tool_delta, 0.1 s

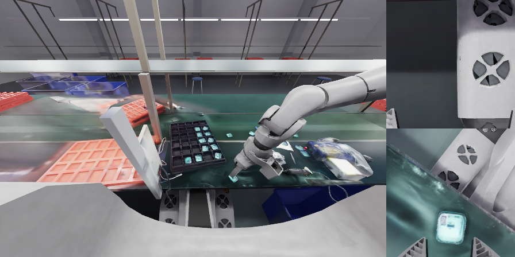R 211 505 280, -9 99 12, -80 0 -59, 46. L -264 806 54, 0 93 37, 100 0 -1, 118. Base. Camera 564, 0 63 78, 100 0 0

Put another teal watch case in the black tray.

R502499502500500500501 L500500500 B500500500
